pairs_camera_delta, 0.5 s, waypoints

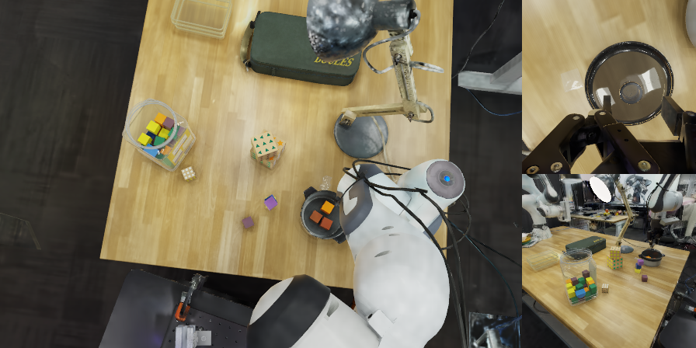R 315 76 1037, 0 21 98, -87 -47 10, 53. Camera 1109, 0 -20 -98

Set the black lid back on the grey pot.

position x=+1 y=+6 z=+44 rotation rx=+0.4 ry=-0.5 rz=-0.1 grip=+1
